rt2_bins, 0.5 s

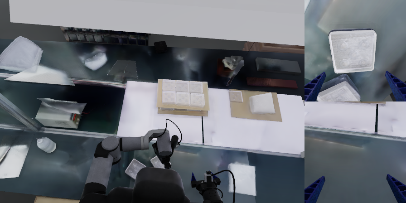R 256 -303 99, 82 16 -55, 19 -98 0, 103. L 304 -48 128, -7 -5 -100, -80 -60 9, 103. Camera 25 0 1352, 49 3 -87, 9 -100 2

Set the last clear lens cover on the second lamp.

1 128 128 128 128 128 128 0 128 128 128 128 128 128 0
